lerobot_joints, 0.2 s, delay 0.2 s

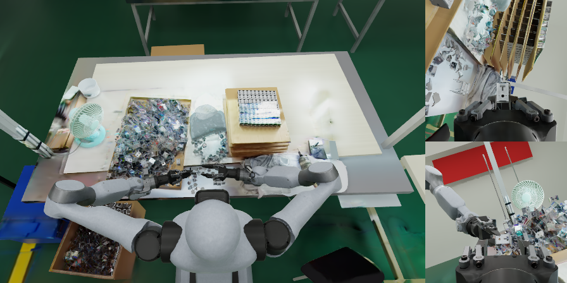R joints -160 -41 81 100 95 36 -42, 384 42 162, 12 99 5, 94 -10 -32, 55. L joints 126 24 -43 -109 -154 26 45, 378 107 155, 31 -94 -15, 26 -6 96, 21. Camera -135 -1 1319, 52 -1 -86, -3 -100 -1
{"right_j1.pos": -160.0, "right_j2.pos": -41.5, "right_j3.pos": 81.4, "right_j4.pos": 100.1, "right_j5.pos": 94.6, "right_j6.pos": 35.6, "right_j7.pos": -41.6, "right_grip.pos": 62, "left_j1.pos": 126.1, "left_j2.pos": 23.8, "left_j3.pos": -43.5, "left_j4.pos": -109.2, "left_j5.pos": -153.9, "left_j6.pos": 26.4, "left_j7.pos": 44.8, "left_grip.pos": 23}

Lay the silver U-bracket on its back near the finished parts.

{"right_j1.pos": -160.5, "right_j2.pos": -42.1, "right_j3.pos": 81.6, "right_j4.pos": 99.9, "right_j5.pos": 94.6, "right_j6.pos": 36.2, "right_j7.pos": -41.4, "right_grip.pos": 61, "left_j1.pos": 130.4, "left_j2.pos": 24.1, "left_j3.pos": -45.1, "left_j4.pos": -109.5, "left_j5.pos": -156.4, "left_j6.pos": 26.9, "left_j7.pos": 48.8, "left_grip.pos": 0}
